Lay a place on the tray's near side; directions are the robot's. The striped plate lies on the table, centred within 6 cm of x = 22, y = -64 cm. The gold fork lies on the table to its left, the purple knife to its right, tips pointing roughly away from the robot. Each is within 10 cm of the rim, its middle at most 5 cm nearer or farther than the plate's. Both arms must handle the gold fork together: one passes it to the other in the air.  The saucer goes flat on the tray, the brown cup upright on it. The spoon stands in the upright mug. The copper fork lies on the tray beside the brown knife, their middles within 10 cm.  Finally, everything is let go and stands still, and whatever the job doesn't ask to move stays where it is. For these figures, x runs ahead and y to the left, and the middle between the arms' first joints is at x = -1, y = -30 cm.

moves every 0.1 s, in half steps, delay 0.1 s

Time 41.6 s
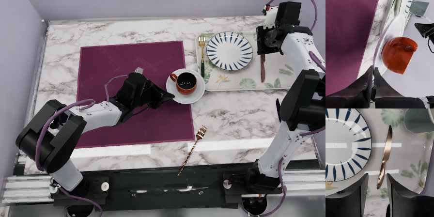C569 R603688384508579560599490500036 L509689333567553552541415533005

R449488482519548616500
R447486481514544616494
R450482480510542616494
R452482479506540614495
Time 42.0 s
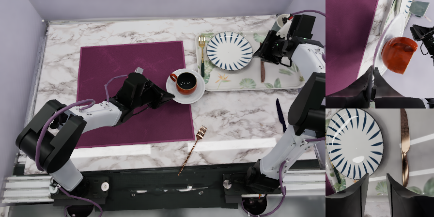C569 R597692379487575564588538473033 L509689333567553552541415533005

R456482476503538613500
R461482474500530600500
R465482476499524589500
R475484479501516567500
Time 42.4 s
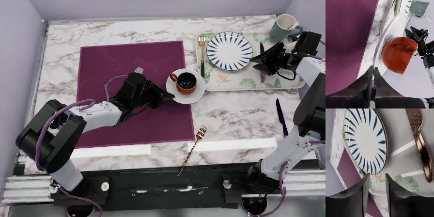C569 R592696374469567567553571453031 L509689333567553552541415533005

R480496477500510551500
R485496481501504534500
R488492488502500523500
R490488493506496516500
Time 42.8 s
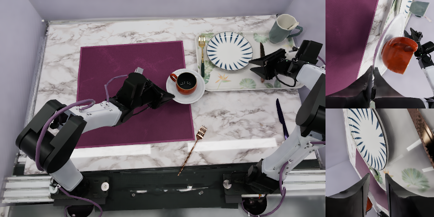C569 R589696372462562569533578448031 L509689333567553552541415533005

R492490494505496513500
R493492492505494512500
R493492492504494511500
R494496490504496511500
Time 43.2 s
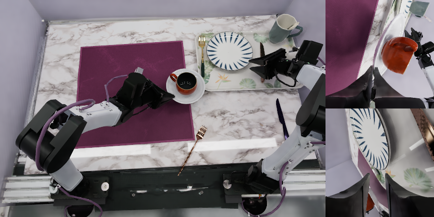C569 R589695372461560569531580448031 L509689333567553552541415533005

R493498492501496507500
R495500493
R496498498
hold
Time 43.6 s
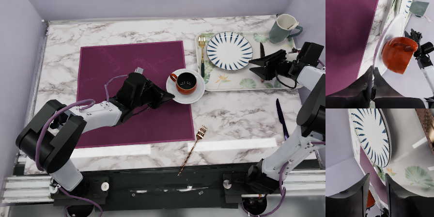C569 R588695371457558569529582450031 L509689333567553552541415533005

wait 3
R507520508503500499500
R512538517506502496500
R509556527504502497500
R503570530
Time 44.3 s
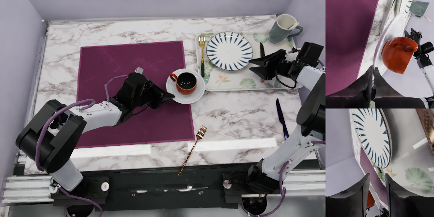C569 R588696373457557570529582451031 L509689333567553552541415533005

R490562533497502501500
R485544539
R480526546
R475516552502500496500
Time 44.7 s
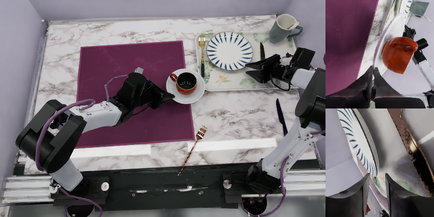C569 R588706374456558569527582449031 L509689333567553552541415533005

R485510544503502495500
R496508531503504495500
R504508520501504494500
R505508518501504494500
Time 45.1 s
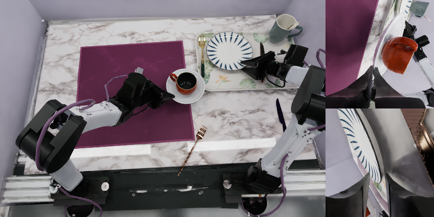C569 R584706378455557569527582450031 L509689333567553552541415533005

R506510516500504496500
R506510516500504496500
R504508515
R499504511
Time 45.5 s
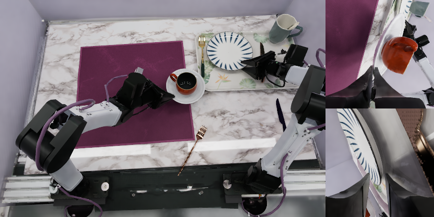C569 R585707379456557569528582450031 L509689333567553552541415533005

R499500506
R498498504
hold
hold
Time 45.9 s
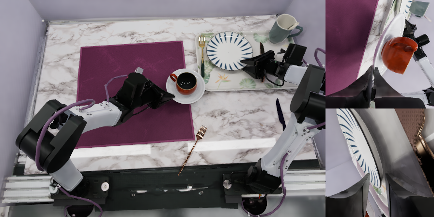C569 R585708380457558570528582450031 L509689333567553552541415533005

hold
hold
R501500498500500500480
R501502498500500500480
R502504496500500500475
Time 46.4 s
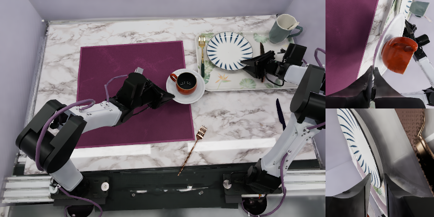C569 R585708380458558570528581449019 L509689333567553552541415533005

R502504496500500500488
R500500496502500501493
R502498496502500501495
R500498496502500501495
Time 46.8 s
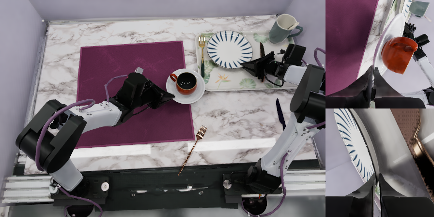C569 R585709380458559569529581449006 L509689333567553552541415533005

R500498496502500501495
R498480490496500503495
R496462485493500505495
R495436487494500504495
R495410488494500504495
R497394496501498503494
R499382511511498501494
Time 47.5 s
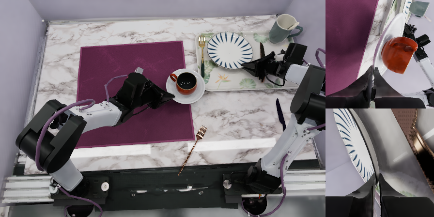C569 R585707378458562566528578444006 L509689333567553552541415533005

R500392518518496500495
R499398520521494499494
R498406521522494500494
R497412519522494500494
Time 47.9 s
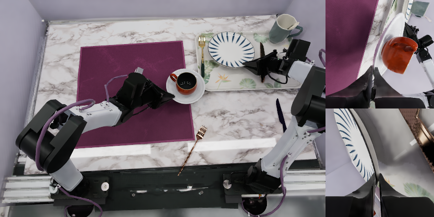C569 R586704377459565564527576441006 L509689333567553552541415533005

R497412519522494500494
R497412521522494500494
R497416521522494500494
R496430518520494501494
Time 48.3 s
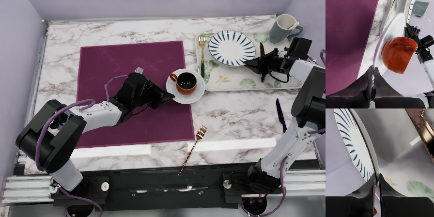C569 R586700378460564566528577442006 L509689333567553552541415533005

R494456508514494503494
R491486500506494505494
R493508496
R496514498
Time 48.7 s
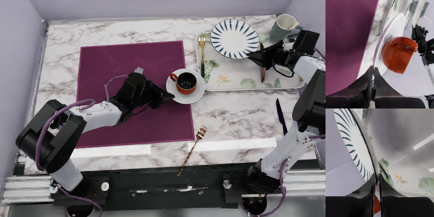C569 R586691381458558570529581450006 L509689333567553552541415533005

R501516498
R501516498
R501516498
R501516498
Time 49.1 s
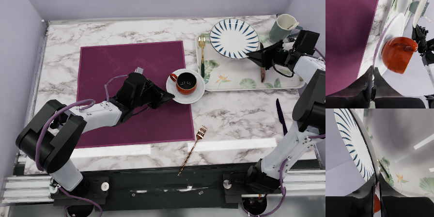C569 R585691381457557570529582450006 L509689333567553552541415533005

R501518498
R500518496
R500518496
R498516495
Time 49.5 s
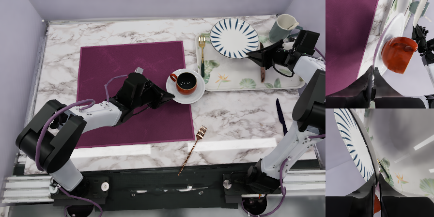C569 R585691381458557570529582451006 L509689333567553552541415533005

R498512495
R499506497
hold
hold
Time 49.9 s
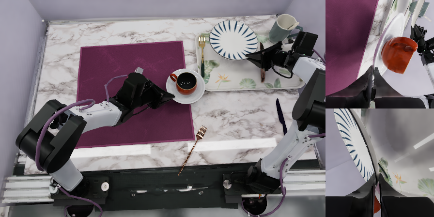C569 R585693380457558569529582450006 L509689333567553552541415533005

hold
R502500474501498498494
R502500450504496497494
R501502402504494497494
R505486371506494496494
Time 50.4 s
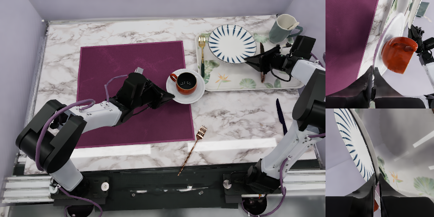C569 R584697376456560567528580447006 L509689333567553552541415533005

R510462356514494494494
R512450357519492494494
R505458353518488495494
R496476344512486499494
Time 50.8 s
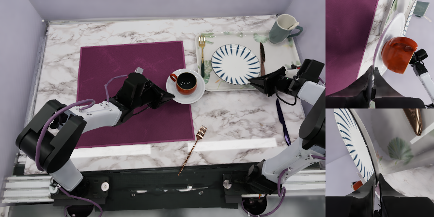C569 R587698353458561567529579446006 L509689333567553552541415533005

R486490333504486502494
R478498322498484504494
R474496329499484506494
R471494337499484511495
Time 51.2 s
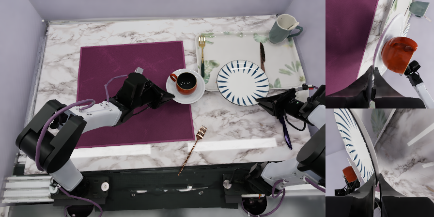C569 R590697330460560569533580450006 L509689333567553552541415533005

R469496354499486511494 L518504513499496502496
R466494365501486512494 L536508527496492503496
R469512391501490512495 L572512544496490503496
R472526411503494512494 L601512558496488505496
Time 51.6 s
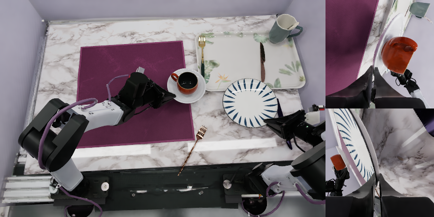C569 R595699311464562570539578451006 L511690334566554552542416534005

R467546444503496517494 L618510564496488503496
R464560469499498524494 L622510564496488505496
R447554481496498531494 L618512564496486505496
R443540485495498533494 L615514565495486506496
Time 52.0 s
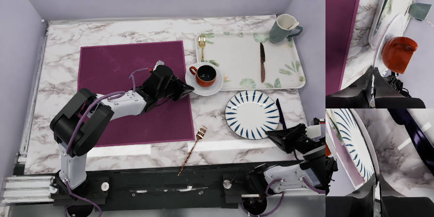C569 R598707303466562571540578452006 L531692343565554553542416535005

R445520484495498529494 L610514563496486505496
R453512482491498522494 L606510561496488505496
R460506481489496517494 L594512555499488502496
R461506479488496516494 L588514552501490498496
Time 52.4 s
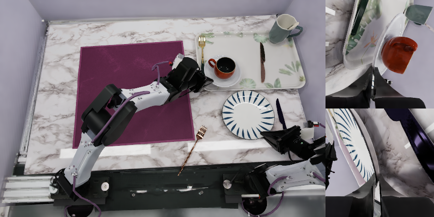C569 R595710304463557573534582454006 L550693352564554555541416536005

R461506479488496516494 L556532536504492497496
R461506479488496516494 L531548524504494497496
R463506480488496516494 L506560510500494500496
R468504480489496514494 L500556509500494500496
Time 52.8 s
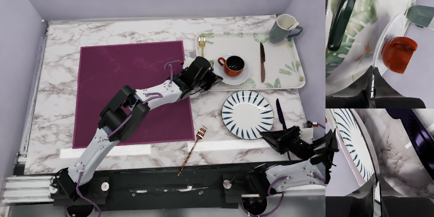C569 R594710304462556573533582454006 L559700356563555555541416536005

R475504483488496510494 L502526510504494497496
R477504484488496510494 L500512509503494499496
R480504486489496508494 L498512508
R484504488490498506494 L496512507500494500496
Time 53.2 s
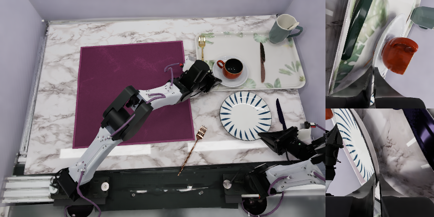C569 R592711303460556572531583453006 L560704357564554555540416535005

R489502490490498506494 L496512507
R493502492493500505494 L496512507
R495502493494500504494 L497512505
R498504495 L497510505
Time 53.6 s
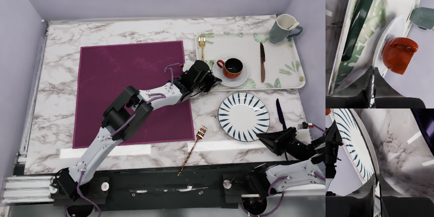C569 R590710302458556571530583452006 L560704357564553556539415535005

R502504496 L496510503
R502504496 L497510501
R503504499 L496510498
R503504499 L496510498
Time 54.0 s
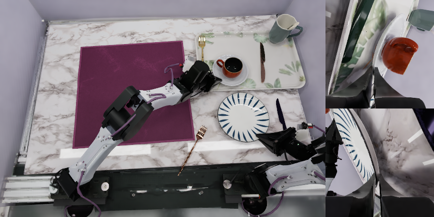C569 R590710302457557571529582452006 L560704358563552557538415536005

R503504499 L496510498
R503502499 L496510498
L496508498
L496508498
L496508498
L496508498
L496508498
R503500499498500499517 L496508498498500504515
R503500499498500499517 L496508498498500504515
R504500502501500498516 L496508498498500504514
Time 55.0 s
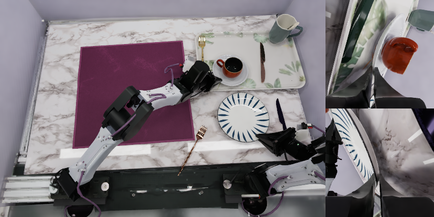C569 R589711301457558569528582449014 L560704358563552558538414535011

R507498508506500496500 L495512496
R505484480507494499500 L482502482
R502470454505488503500 L468490469499502502500
R511444441503490508500 L449478450496502507500
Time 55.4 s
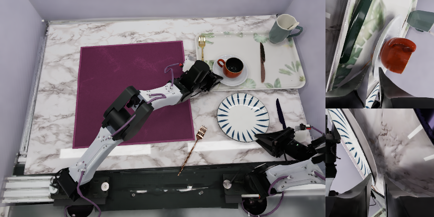C569 R588711299455559567527581448022 L560704358563551558537414535019

R523420440502496510500 L433464436494502513500
R507414454483490512500 L416438444496506527500
R486414464466482515500 L406414456502508537500
R457440479444470510500 L377402469507514550505
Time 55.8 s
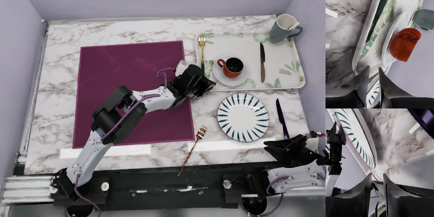C569 R592703290452561563525579443022 L551702351559558556543418538019

R440464486427464509500 L348404483510516561505
R423486489415468501500 L323422485507518568506
R419494492410474489500 L308444487502518572500
R419494496415480465500 L306462474494520575506
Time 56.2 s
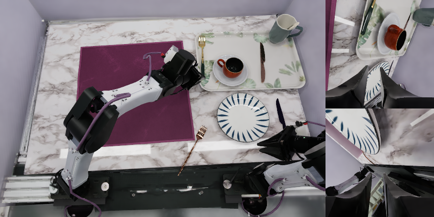C569 R582699286440576525541557428022 L534684350549565557562427530025

R416494499421484448500 L309468462490524575500
R416496503438492432500 L317456460487528572506
R417500506454498422500 L325434466486530565500
R418502513477504415505 L337418474489530555505
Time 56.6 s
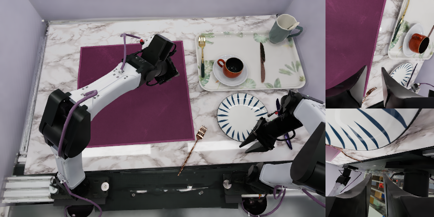C569 R569699282461590481568515428022 L507680350530580552584452526031

R420500523498506412505 L345416475490528548500
R414498536529508414505 L363428475489524541500
R406496546553508419500 L383438476488522534500
R389494546575506439500 L410448483492516525500
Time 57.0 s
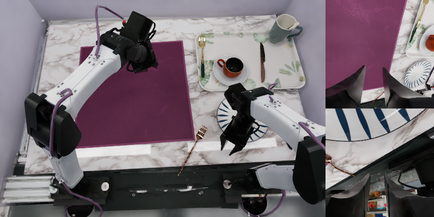C569 R556700281505597476578481440027 L487668353518586548593470519035

R376492549589504454500 L435456486495512515500
R380494541588502479500 L459472484495508511500
R386492538583498498500 L473484482495506506500
R413492527564496511500 L485492481496504505500
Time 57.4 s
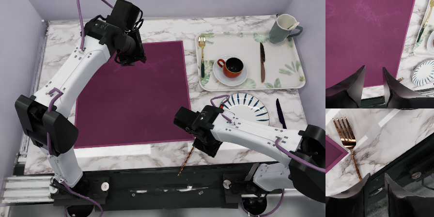C569 R539701283529595513581483445028 L478662354514587547596477516035

R429490517547494514500 L489496481496504505500
R452490517530498512500 L488496483496502503500
R467490517519502511500 L488496483
R479490521513504509500 L491494487
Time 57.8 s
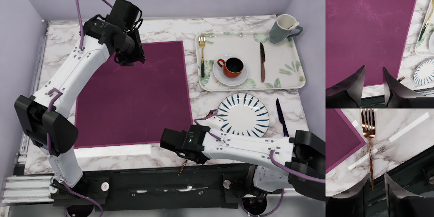C569 R531701283525591533585495447028 L478662353513588546596478515035

R481490520511504510500 L492494489
R482490518509502509500 L494492490
R483492516507502508500 L496492494
R485492513505502507500 L497492496
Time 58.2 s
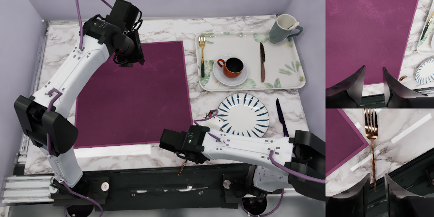C569 R530701285525590535584498447028 L477662352512588545597479515035

R488492510505502504500
R490492506 L498506499
R493494505 L501510498
L501508498
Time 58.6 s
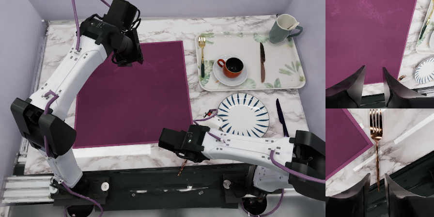C569 R528700286523590537584501446028 L476660351513588546597479515035

L502504501
L504502502
L504500502
L504500502
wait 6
R495518506500498504500
R486536511503496508500
R488554510503496508500
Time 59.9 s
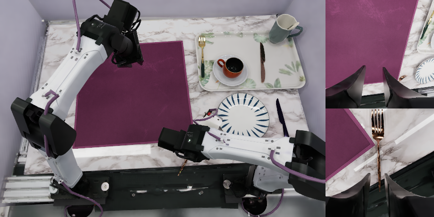C569 R527700286522590537584502446028 L476661351512588545597479515035

R499568506
R511564501499498497500
R517554497496498494500
R515536496
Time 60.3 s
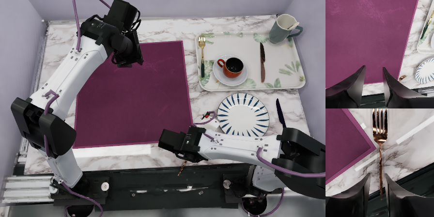C569 R527708287521590538584503446028 L476661351512588545597479515035

R513524495
R511514496
R512512495
R513512495
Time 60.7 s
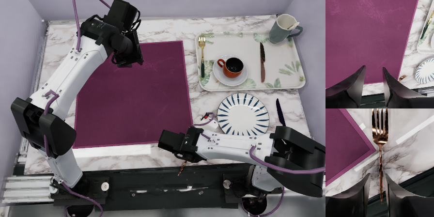C569 R527710287521590537584503446028 L476661351512588545597479515035

R514512494
R513510495
R508506497
hold
